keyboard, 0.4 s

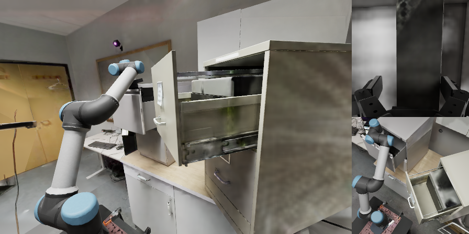R -297 118 1100, 21 98 7, -61 18 -77, 76. Camera 669, -1 23 97, 100 6 0

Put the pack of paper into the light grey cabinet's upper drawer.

> d2 r18 w3 i4 l3
